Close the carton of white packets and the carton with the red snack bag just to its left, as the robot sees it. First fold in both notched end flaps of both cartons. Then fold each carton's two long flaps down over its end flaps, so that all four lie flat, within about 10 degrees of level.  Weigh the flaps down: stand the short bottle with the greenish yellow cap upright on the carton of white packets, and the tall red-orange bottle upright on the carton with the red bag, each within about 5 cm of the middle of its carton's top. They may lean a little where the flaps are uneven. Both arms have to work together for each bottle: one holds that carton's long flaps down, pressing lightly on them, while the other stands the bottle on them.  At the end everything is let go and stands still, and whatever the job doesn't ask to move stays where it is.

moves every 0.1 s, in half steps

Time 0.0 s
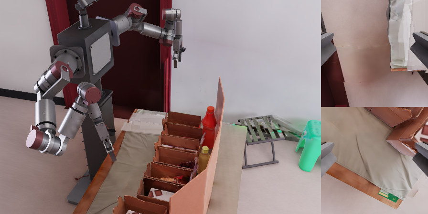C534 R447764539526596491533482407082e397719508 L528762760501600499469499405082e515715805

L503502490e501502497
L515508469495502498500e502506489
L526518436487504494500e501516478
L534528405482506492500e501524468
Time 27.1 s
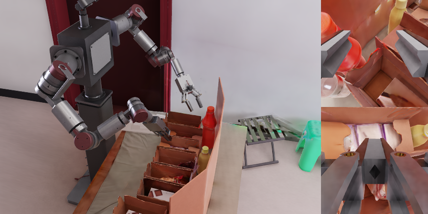C534 R512785599547583530586466461000e423741542 L553774649541567438413507451046e504737763

L513518489515514488460
L515520488517514488461
L513516489515512488476
L512516487515512488495
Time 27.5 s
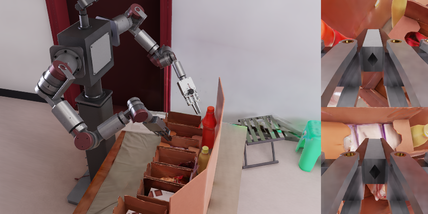C534 R512785599547583530585466461000e423741542 L555778648541570441410519460000e507734760

L512518487517516488500
L510516488516514490500
L513516489516512490500
L512520487517514488500
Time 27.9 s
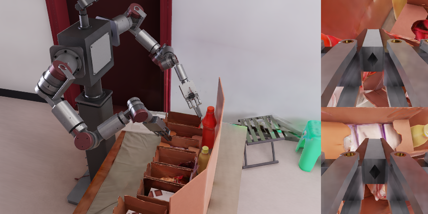C534 R512785599547583531586466461000e423741542 L557782646540574446409530473000e509730755

L510518488515514488500
L510518488513514489500
L512518487515514488500
L510518488515512488500
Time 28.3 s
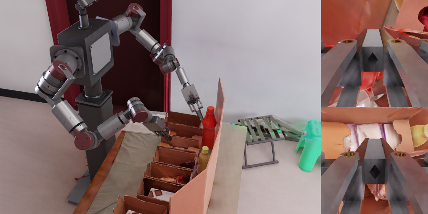C534 R512785599547583531585466461000e423741542 L560787643542577451410542489000e509726749

L509518488514512491500
L509522488512512492500
L507520489510510492500
R504506492503500501500 L503524490507506495500
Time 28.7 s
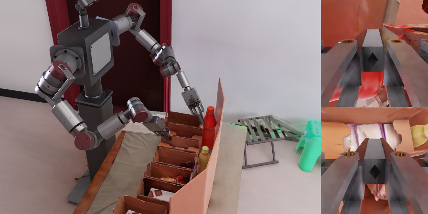C534 R512785599547583531585466461000e423741542 L562792642543578454412548499000e508724745

R507514483505500502500 L502526493
R506516481507500502500 L498526494502502499500
R505518479507500502500 L495520487
R505522479505500502500 L493516481
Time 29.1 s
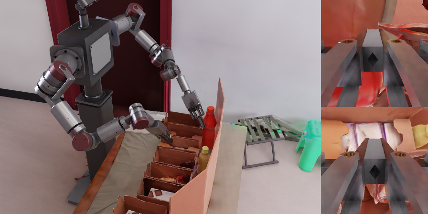C534 R514788597545582536587469461000e421741541 L562797639543578455412548501000e506724741

R505520483505500502500 L491512480
R504522492 L489508476
R501526497 L488504472
R500526500 L487502471
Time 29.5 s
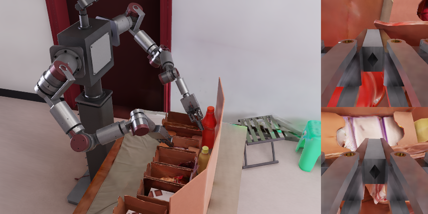C534 R515793595545581537587470460000e419742541 L560799635543578455412548501000e503724736

R501520510 L485506476
R505516520 L479508478
R504512524 L481510481
R506514521 L479512484
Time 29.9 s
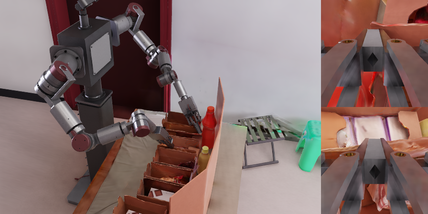C534 R516796598545581537587470460000e419743543 L557800631543578455412548501000e500723732

R505518520 L478514487
R504520518 L476514487
R503520516 L477516489e495496493
R503522514 L475514490e497494492
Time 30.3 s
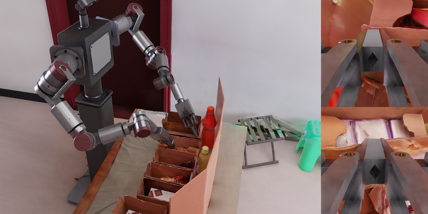C534 R517800601545581537586470459000e420744545 L552804628542579455412548501000e497724730

R503522514 L480512492
R501524510 L483516493
R501528508 L479520495
R500526506 L482520496
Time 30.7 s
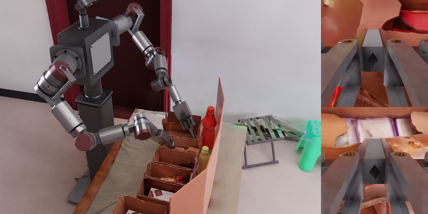C534 R518805603545581537586470459000e419745547 L549807627543578455412548501000e496724729

R499508504 L490506497
R498494501 L496492499
R504472505516500497500 L497460503e535480515
R508452510531502491500 L494432508e549470523
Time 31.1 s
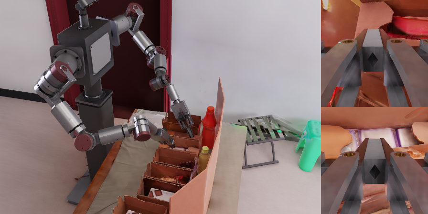C534 R518802606546577544586471458000e417746547 L546802627542579454412548501000e499723731

R510448511536504489500 L500420523
R510452517536504489500 L499424534
R514454522539504490500 L497436552
R516454528539504490500 L490444561
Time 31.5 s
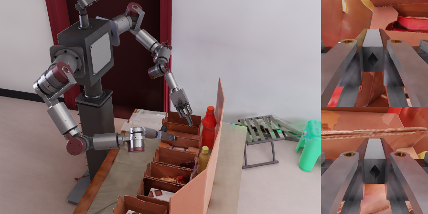C534 R520792609553561559584475451000e412748545 L544789633542578454412548502000e507720738

R520454531537504491500 L486450569
R519454536537502491500 L484454569
R513474523523502494500 L494474543
R503494509508502499500 L503494514
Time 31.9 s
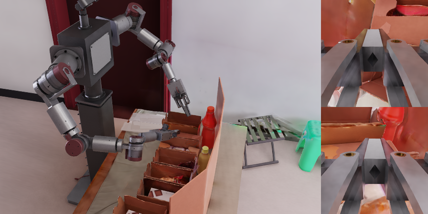C534 R524784614557543570581482445000e410750550 L541780645542578454412548502000e513720748

hold
hold
R504510511504500499500e505500507
R514534533508498497500e514502522
R520556544510500499500e524502536
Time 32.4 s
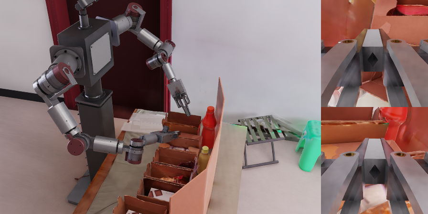C534 R526790617558540571581482444000e410751552 L541780645542578455412548502000e513720748

R519546536509502501500e520502531
R509520518e510500516
R502502506
hold
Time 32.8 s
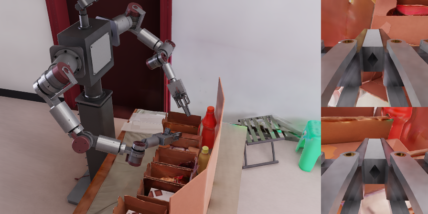C534 R527794621558538572581485443000e413751556 L541780645542578455412548502000e513720748

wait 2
R502502499
R500504500
R500504500
R500504500
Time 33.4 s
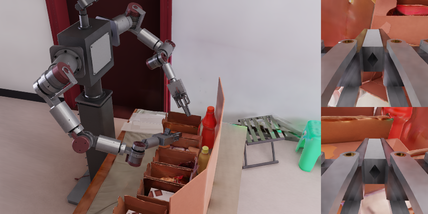C534 R527794621558538572581485443000e413751556 L541780645542578455412548502000e513720748

R500504500
R500500500
R500500500
hold
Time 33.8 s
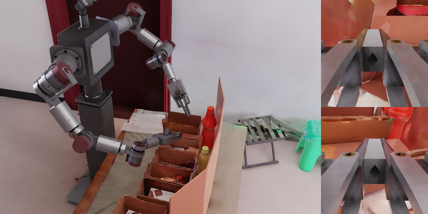C534 R528794621558538572581485443000e413751556 L541780645542578455412548502000e513720748

hold
R500504500
R500508500
R501508504494502500500
R503506509487506500500
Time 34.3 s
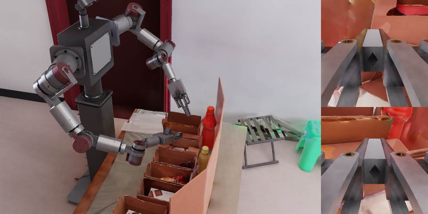C534 R528794622559539571580484443000e413751557 L541780645542578455412548502000e513720748

R503510516479506501500
R504512518473506501500
R505512520473504501500
R506512521473502501500
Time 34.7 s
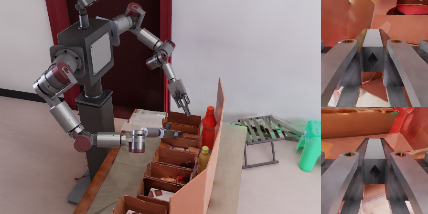C534 R529797626561552560577476442000e413751556 L541780645542578455412548502000e513720748

R506514523475498502500
R507514521478496504500
R505508513488498502500
R504508511490498501500
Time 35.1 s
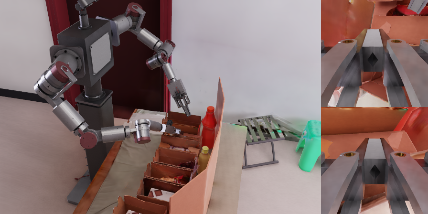C534 R530800629559560553579471446000e418750559 L541780645542578455412548502000e513720748

R502512512491498505500
R504510511492496503500
R501496508480498505500
R499484503467500508500
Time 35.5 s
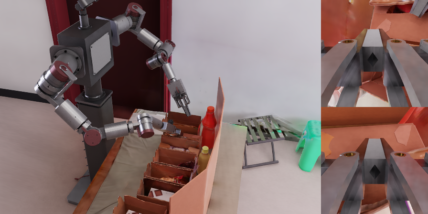C534 R530802630556569546580469449000e423747561 L541780645542578455412548502000e513720748

R494464489460498506500
R484454480462498505500
R492468488477498502500
R502486499494498500500
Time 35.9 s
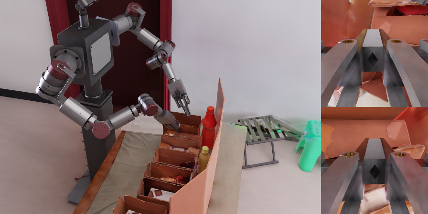C534 R528795628553579531582462457000e431742564 L541780645542578455412548502000e513720748

hold
hold
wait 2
R497504492486500503516 L503498503494494500540
R495506487470500506516 L509496507487488500540
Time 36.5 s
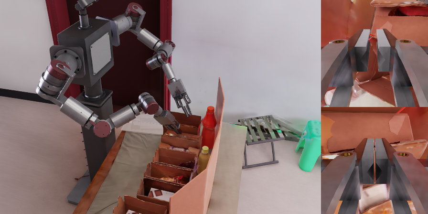C534 R527796627551582525583461459007e433740566 L542780645544577454412548497018e512721749

R498500488464500506513 L512498510485488501540
R499498490466500506500 L512500510485488501540
R495498487472498504500e518482551 L512500510485488501530
R491498482476498504500e507490542 L512500509485490501517
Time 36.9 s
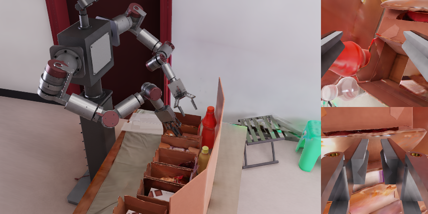C534 R526797623547588505585456469014e439735575 L545779647548572449413546484069e511726754

R486500479488500502500 L512500509488490502500
R488498479 L510500509488490502500
R489500476 L506498506490492501500
R488508472 L507500508492494501500
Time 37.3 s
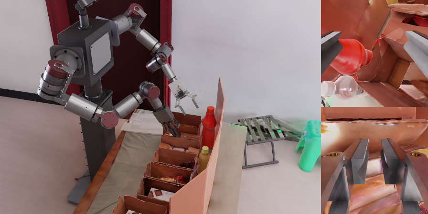C534 R524796620547588503585455471014e438737575 L546778648550568447414544474071e510729758

R491510474e479518495 L508498506489492500500
R491510476e478518499 L508500506491492499500
R488516479 L506500506492492501500
R490518478 L509498507490492501500
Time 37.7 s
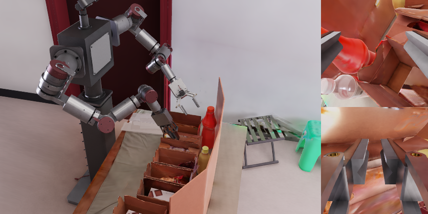C534 R522799615547588503585456471014e434740573 L548778649554564445416541466071e508732761

R493518479 L506500506490494501500
R493520481 L507500508490492501500
R494524483 L507500508490490501500
R495522485 L506500506492492501500
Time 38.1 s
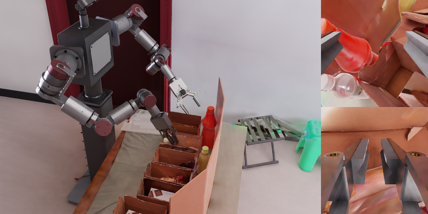C534 R521803611547588503585456471014e432742570 L550777651557560444418537457071e506735763

R496524489 L506498506492494501500
R497528492e486512507 L508498506490492501500
R499526496e486510509 L508500506490492501500
R498512501 L508498506489492500500
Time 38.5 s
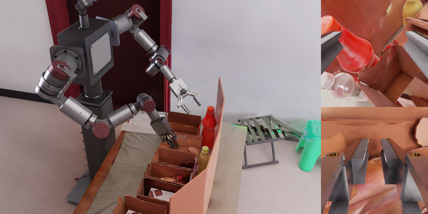C534 R521807609547588502585456471014e429744570 L552776651559556442420533450071e504737766

R499494503 L510498509487490500500
R499490504509512497500 L510500509485488501500
R500488506517524494500 L512498509485488501500
R498490507519526493500 L510498509485488501500
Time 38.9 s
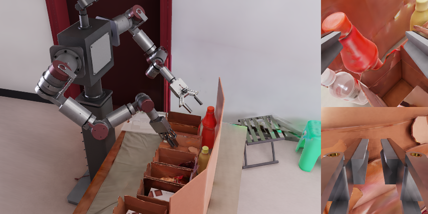C534 R521805610550587504579456458014e427746570 L554775653564550442425527440071e500741768

R497488510521526493500 L510498509485488501500
R497490510521526493500 L510500509486488503500
R498490511521526493500 L511498507486490503500
R497490514521526493500 L511496507485490501500
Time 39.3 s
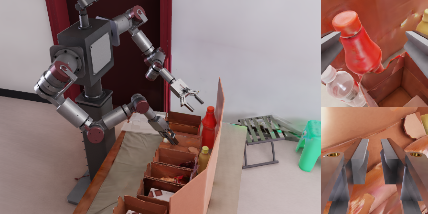C534 R521802612556583507566460436014e421749571 L557774655568545443430518431071e497744769

R495490517519526493500 L510498509485488501500
R496490518519526493500 L510500509485488501500
R496490518520526491500 L509498507485488501500
R496490518520526491500 L510498509485488501500
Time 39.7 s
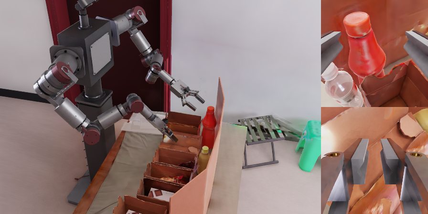C534 R520800615562578507549467419014e416752575 L559774657573539445437509423071e493746770

R494490519521526493500 L509498507485488501500
R497490520519524493500 L511498507487490500500
R497492520517522494500 L508498506490492501500
R497494516511516496500 L506498504492494501500
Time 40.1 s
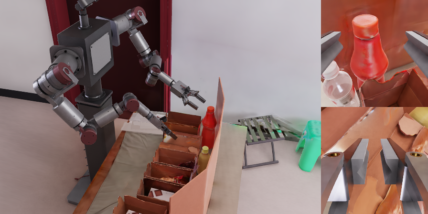C534 R520798618567574506534476409014e411754580 L561773658577535446442502418071e490748770

R497494514509514497500 L505496502
R498492513511514496500 L505494502
R497494516511514496500 L507492502
R498496511509512497500 L505494502
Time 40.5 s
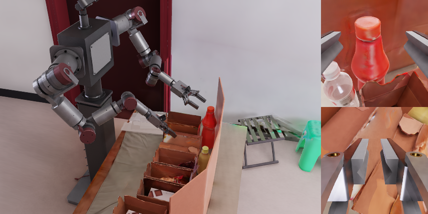C534 R520796621570571504522483404014e408755584 L562772659577534447443500418071e490748770

R498496511508510497500e497502499 L505496502
R499496509508510497500e500502494 L504496501
R500494506505508496500 L505494502
R500496506507508495500 L505494502
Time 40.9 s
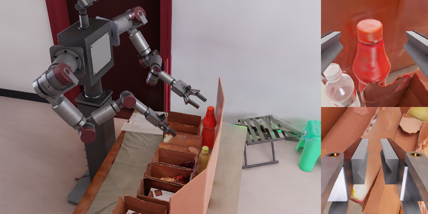C534 R520795623572570503515489402014e407755585 L563772659577534447443500418071e490748770

R500498506506508498500 L504496501
R498498507506506498500 L504496501
R498496507e507500491
R498500505502504499500e510500488
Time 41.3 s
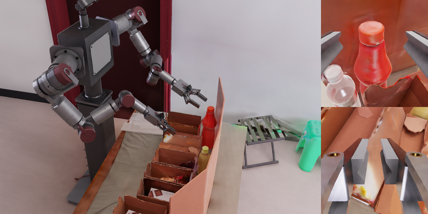C534 R519795626573568503511493401014e406755586 L564771659577534447443500418071e491747770

R501496508504504499500 L503498501
R501496504504504499500 L503496501
R499498504504504499500 L503496501
R499498504504506499500
